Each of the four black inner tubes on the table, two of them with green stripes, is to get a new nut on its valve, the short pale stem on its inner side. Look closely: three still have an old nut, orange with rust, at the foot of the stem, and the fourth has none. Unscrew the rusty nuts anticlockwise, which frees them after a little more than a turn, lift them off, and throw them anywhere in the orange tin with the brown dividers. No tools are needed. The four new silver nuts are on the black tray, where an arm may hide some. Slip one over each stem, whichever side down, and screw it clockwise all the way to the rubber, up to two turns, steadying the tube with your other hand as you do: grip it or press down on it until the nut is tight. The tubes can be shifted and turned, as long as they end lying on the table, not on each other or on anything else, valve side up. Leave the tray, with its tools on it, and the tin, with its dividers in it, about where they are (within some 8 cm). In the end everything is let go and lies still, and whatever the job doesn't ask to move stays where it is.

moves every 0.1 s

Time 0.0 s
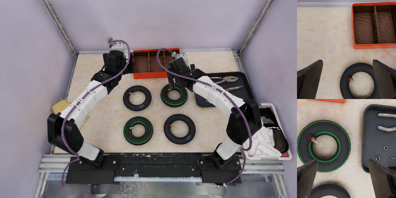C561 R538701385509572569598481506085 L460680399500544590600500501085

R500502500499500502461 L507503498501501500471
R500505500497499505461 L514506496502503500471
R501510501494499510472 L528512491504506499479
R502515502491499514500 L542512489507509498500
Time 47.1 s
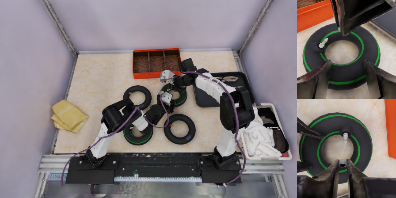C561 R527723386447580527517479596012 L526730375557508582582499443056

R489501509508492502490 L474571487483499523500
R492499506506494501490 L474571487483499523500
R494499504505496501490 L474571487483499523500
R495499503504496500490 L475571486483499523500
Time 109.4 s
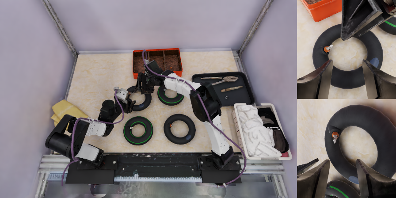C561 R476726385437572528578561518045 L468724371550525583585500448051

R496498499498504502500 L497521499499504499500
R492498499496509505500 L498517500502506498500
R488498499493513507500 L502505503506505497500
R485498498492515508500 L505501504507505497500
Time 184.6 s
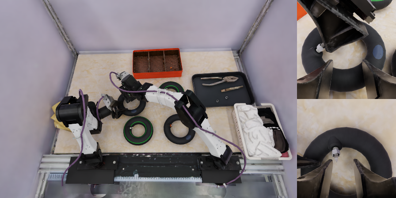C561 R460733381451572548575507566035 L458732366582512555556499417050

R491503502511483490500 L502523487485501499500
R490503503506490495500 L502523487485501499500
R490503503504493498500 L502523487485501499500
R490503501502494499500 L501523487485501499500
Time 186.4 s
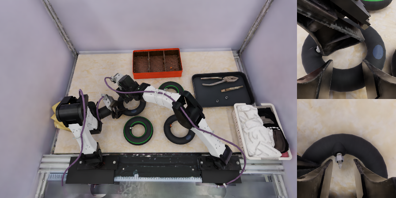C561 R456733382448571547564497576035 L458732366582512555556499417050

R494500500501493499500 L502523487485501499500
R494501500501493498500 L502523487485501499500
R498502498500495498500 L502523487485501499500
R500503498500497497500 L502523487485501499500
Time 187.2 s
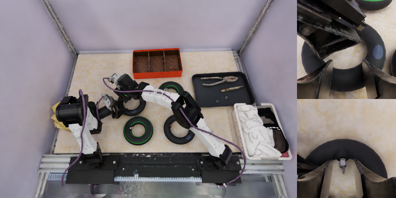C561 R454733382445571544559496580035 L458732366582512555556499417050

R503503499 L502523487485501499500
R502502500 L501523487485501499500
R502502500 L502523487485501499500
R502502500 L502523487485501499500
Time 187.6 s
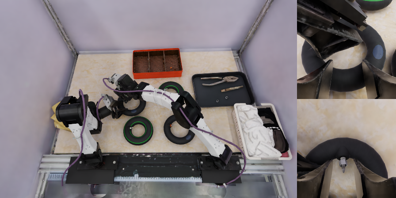C561 R454733382445572543559496581035 L458732366582512555556499417050

L502523487485501499500
L501523487485501499500
R501501501500500500465 L501523487485501499500
R501501501500500500465 L502523487485501499500
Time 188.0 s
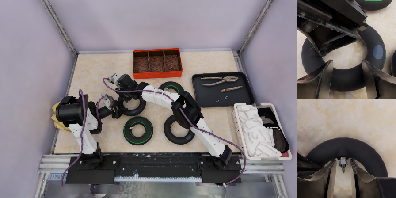C561 R454733382445572543559496581023 L458732366582512555556499417050

R501501500500500500478 L502523487485501499500
R501501500500500500488 L502523487485501499500
R501501500500501500488 L502523487485501499500
R501501500500501500488 L502523487485501499500
R500502501494505504490 L502523487485501499500
R500503503488510508490 L501523487485501499500
R501504503479521515490 L502523487485501499500
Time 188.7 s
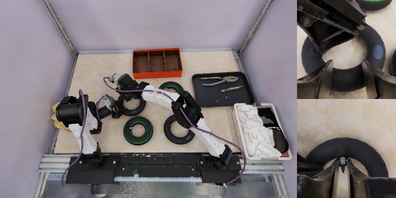C561 R454733382445572543562501579013 L458732366582512555556499417050

R501504502471530520490 L502523487485501499500
R502505502467537524490 L502523487485501499500
R503506503465541525490 L502523487485501499500
R504507502464543525490 L502523487485501499500
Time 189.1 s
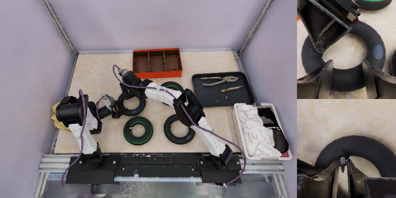C561 R455733382443572540579534551013 L458732366582512555556499417050

R504507501464543525490 L502523487485501499500
R504508501463544525490 L502523487485501499500
R505508500463544524490 L502523487485501499500
R504509499463544524490 L502523487485501499500
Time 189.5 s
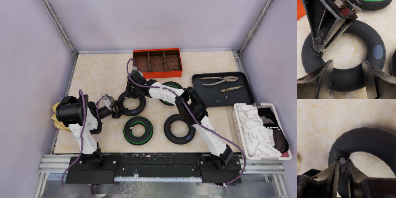C561 R456734383442571540580560509013 L458732366582512555556499417050

R504509499463544523490 L501523487485501499500
R504509499467540521490 L502523487485501499500
R504509500471536518490 L502523487485501499500
R504508501480525511490 L502523487485501499500
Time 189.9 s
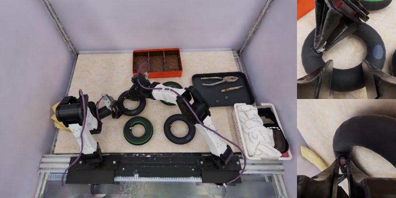C561 R457735383441571539558571459013 L458732366582512555556499417050

R503507501488517506490 L502523487485501499500
R503506501493510502527 L502523487485501499500
R503506502496507500527 L502523487485501499500
R503506502498505499524 L502523487485501499500
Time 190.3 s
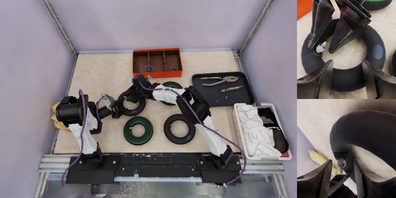C561 R457735382442571539551569449038 L458732366582512555556499417050

R502504502499504499500 L502523487485501499500
R502504501500503499500 L502523487485501499500
R502504500 L502523487485501499500
R501503499 L502523487485501499500
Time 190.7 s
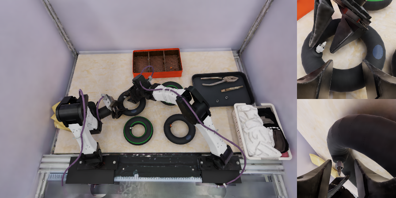C561 R458737383444573540550568446039 L458732366582512555556499417050

R496496499506493496500 L502523487486501499500
R493492498512486493500 L502523487485501499500
R492491498521475486500 L502523487485501499500
R492489499528466482500 L502523487485501499500
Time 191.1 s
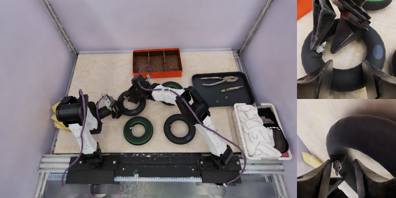C561 R457737382444573540560569459039 L458732366582512555556499417050

R493489500533460478500 L502523487485501499500
R495491500535457476500 L502523487485501499500
R497495499536456474500 L502523487485501499500
R498497498536456473500 L502523487485501499500
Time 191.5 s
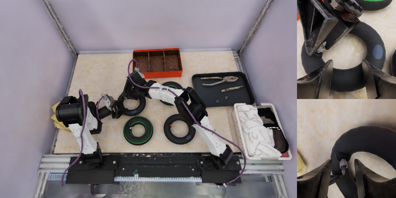C561 R455735383443571541579561505039 L458732366582512555556499417050

R499498497536456472500 L502523487485501499500
R499497498537456473500 L502523487485501499500
R498495499537455473500 L502523487485501499500
R499494500537455474500 L502523487485501499500
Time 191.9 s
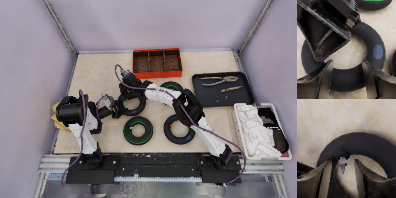C561 R454735381444572541579532552039 L458732366582512555556499417050

R498493501534460477496 L502523487485501499500
R499493501530464479500 L502523487485501499500
R499492503521475486500 L502523487485501499500
R498492504514484491500 L502523487485501499500
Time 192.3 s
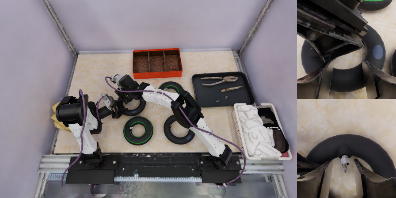C561 R455736380445573540562503579036 L458732366582512555556499417050

R498491505508491496500 L502523487485501499500
R497490505505494498500 L502523487485501499500
R496490504504496500500 L502523487485501499500
R496490503503497500500 L502523487485501499500
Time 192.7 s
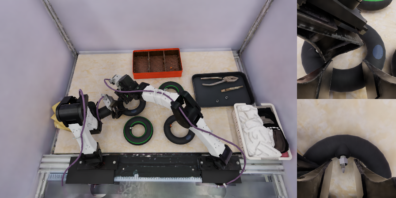C561 R455736381445573541558498582036 L458732366582512555556499417050

R497491503502498501500 L502523487485501499500
R497493502 L502523487485501499500
R498497500 L502523487485501499500
L502523487485501499500
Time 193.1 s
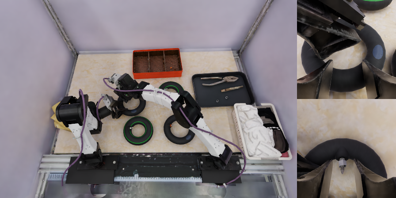C561 R454733382444572541557497582036 L458732366582512555556499417050

R500501498 L502523487485501499500
R500501499 L502523487485501499500
R500502499 L502523487485501499500
L502523487485501499500
R500501499500500500465 L502523487485501499500
R500501499500500500465 L502523487485501499500
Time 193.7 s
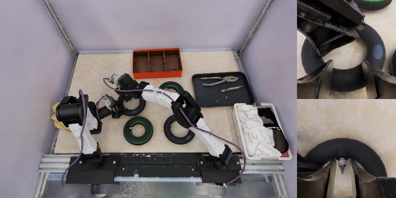C561 R454733382444572541557497582023 L458732366582512555556499417050

R500501499500500500477 L502523487485501499500
R500501499500500500489 L502523487485501499500
R500501500500500500489 L502523487485501499500
R500501500500500500489 L502523487485501499500
R500502501494506504490 L502523487485501499500
R499503502488511508490 L502523487485501499500
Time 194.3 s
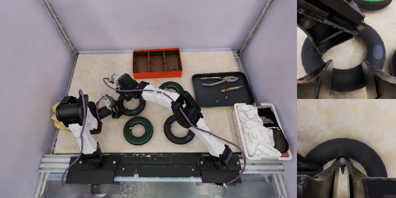C561 R454733382444572541558498582012 L458732366582512555556499417050

R501504503479522514490 L502523487485501499500
R502504503471530519490 L502523487485501499500
R501505502466536523490 L502523487485501499500
R502506502464539525490 L502523487485501499500
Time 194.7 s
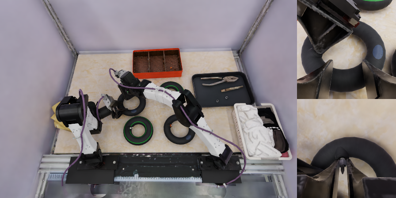C561 R454734382444572540573520566012 L458732366582512555556499417050

R503507502463541525490 L502523487485501499500
R504507501463543526490 L502523487485501499500
R504507500463543525490 L502523487485501499500
R504508500463544525490 L502523487485501499500
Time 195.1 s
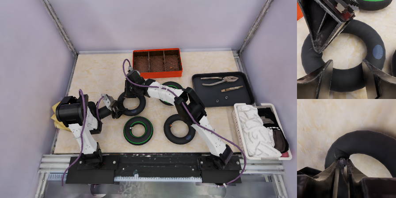C561 R455734383442572539581557516012 L458732366582512555556499417050

R505508501463544524490 L502523487485501499500
R505508501463544523490 L502523487485501499500
R505508501467539521490 L502523487485501499500
R504508501471535518490 L502523487485501499500
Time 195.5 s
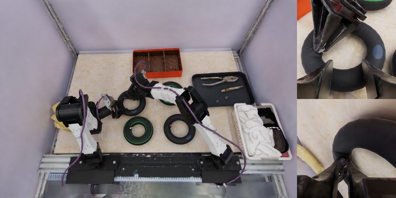C561 R456735383441571538564570467012 L458732366582512555556499417050

R503507501480524512490 L502523487485501499500
R504506501487516507490 L502523487485501499500
R505506502493510502528 L502523487486501499500
R505506502497506500528 L502523487486501499500
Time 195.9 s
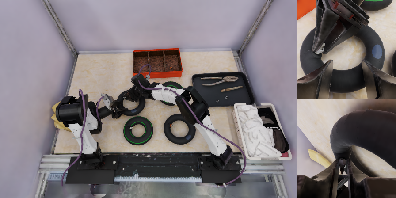C561 R456736382441571538552569451014 L458732366582512556556498417050

R505505502498505499525 L502523487486501499500
R505504502499503499500 L502523487486501499500
R504503501 L502523487486501499500
R503501501 L502523487486501499500
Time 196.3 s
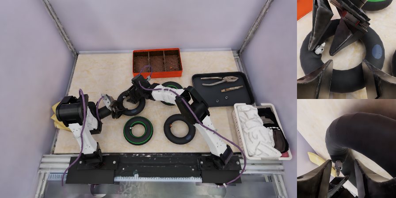C561 R457737382443573538551568447039 L458732366582512556556498417050

R501499502 L502523487486501499500
R499494501507494497500 L502523487486501499500
R497490500512487493500 L502523487485501499500
R496490500522476487500 L502523487485501500500
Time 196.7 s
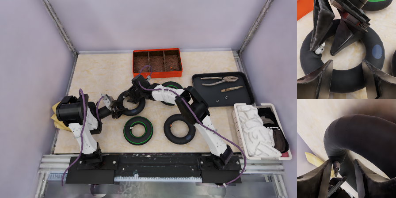C561 R457738382443573538556568452039 L458732366582512555556498417050

R494488501529467482500 L502523487485501500500
R492487501534460479500 L502523487485501500500
R493493498535457476500 L502523487485501499500
R496502494535456474500 L502523487485501499500
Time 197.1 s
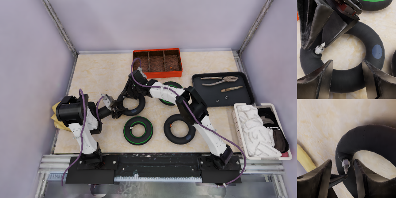C561 R455732384442570541575566494039 L458732366582512555556498417050

R498506493535456472500 L502523487485501499500
R498506493536455472500 L502523487486501499500
R497503495537455473500 L502523487485501499500
R497500496537455473500 L502523487485501499500
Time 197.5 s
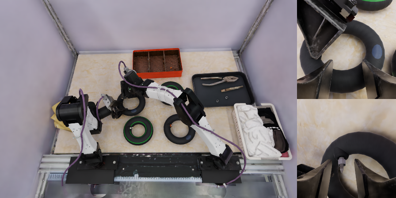C561 R454734382442571540581541543039 L458732366582512555556498417050

R497500497537455473500 L502523487485501499500
R497499498534460476496 L502523487486501500500
R498500499530464479500 L502523487485501500500
R498499500521475485500 L502523487485501499500
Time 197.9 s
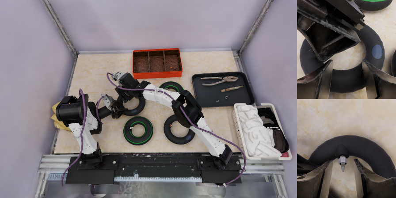C561 R454734381443572540564508576036 L458732366582512555556498417050

R499499501513484491500 L502523487485501499500
R499498502507490495500 L502523487485501499500
R498498501504494497500 L502523487485501499500
R497498500502495498500 L502523487485501499500
